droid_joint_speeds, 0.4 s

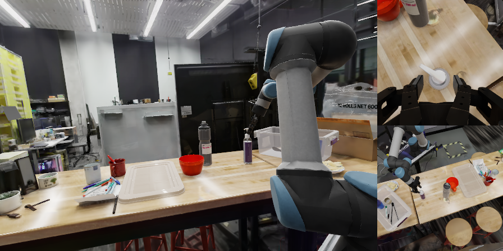R joints -236 -67 83 -107 -65 -86, 558 -408 196, 36 21 -91, 50 -87 0, 47. Camera -25 535 382, 76 -63 -13, -64 -76 -6

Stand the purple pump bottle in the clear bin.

[0.02, 0.02, 0.04, -0.08, 0.00, 0.02, 0.92]
